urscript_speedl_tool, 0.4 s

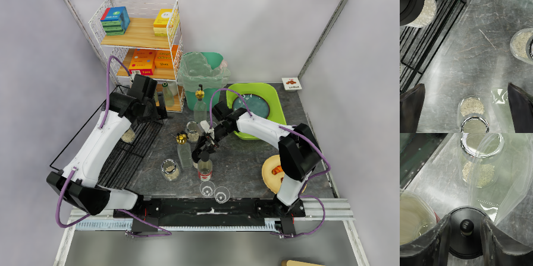R -22 712 320, -82 34 -47, -50 -1 87, 28. L -202 598 424, -9 78 61, 98 -3 19, 82. Camera 859, -2 86 50, 100 2 0

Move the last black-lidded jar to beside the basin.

speedl(in_tool([-0.001, -0.001, 0.000, 0.00, 0.00, -0.01]), a=5) # right
rq_move(170) # right
speedl(in_tool([0.000, 0.000, 0.000, 0.00, 0.00, 0.00]), a=5) # left
rq_move(1) # left
